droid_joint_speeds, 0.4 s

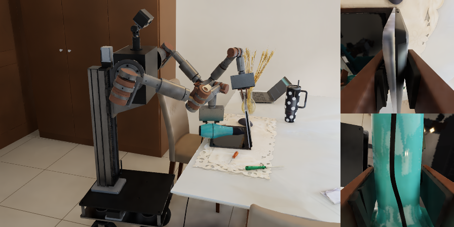R joints -23 102 26 -50 58 88 -33, 503 77 67, -3 16 -99, 98 19 0, 39. L joints -139 -97 98 -92 -15 124 -122, 699 248 224, 19 -26 -95, 98 0 20, 15. Torso joints 485. Base. Camera 636 -1884 873, -18 92 -34, 98 19 0

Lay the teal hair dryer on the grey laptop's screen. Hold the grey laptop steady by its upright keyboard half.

[-0.01, 0.00, 0.00, 0.03, -0.01, -0.02, -0.02, 1.00, 0.00, 0.00, 0.00, 0.00, 0.00, 0.00, 0.00, 1.00, 0.000, 0.000, 0.000, 0.000]
